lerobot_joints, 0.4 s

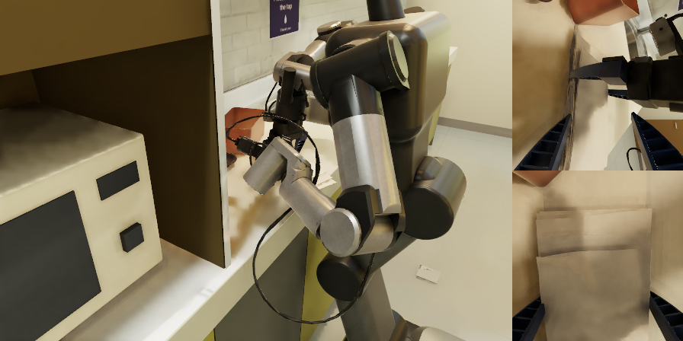R joints -79 -44 79 -121 -66 85 28, 294 -75 15, 17 -6 -98, -36 -93 0, 102. L joints 20 31 -13 -137 -109 -51 -106, 252 21 75, 40 -84 -37, -13 -45 88, 66. Camera -229 878 554, 48 -74 -47, -84 -55 0
{"right_j1.pos": -79.1, "right_j2.pos": -43.6, "right_j3.pos": 79.2, "right_j4.pos": -120.6, "right_j5.pos": -65.5, "right_j6.pos": 85.3, "right_j7.pos": 27.8, "right_grip.pos": 100, "left_j1.pos": 19.6, "left_j2.pos": 30.6, "left_j3.pos": -12.9, "left_j4.pos": -137.0, "left_j5.pos": -109.3, "left_j6.pos": -51.1, "left_j7.pos": -106.5, "left_grip.pos": 64}

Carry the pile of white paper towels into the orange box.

{"right_j1.pos": -78.7, "right_j2.pos": -43.5, "right_j3.pos": 79.6, "right_j4.pos": -120.2, "right_j5.pos": -65.1, "right_j6.pos": 84.9, "right_j7.pos": 27.8, "right_grip.pos": 100, "left_j1.pos": 19.6, "left_j2.pos": 30.6, "left_j3.pos": -12.9, "left_j4.pos": -137.0, "left_j5.pos": -109.3, "left_j6.pos": -51.1, "left_j7.pos": -106.5, "left_grip.pos": 65}
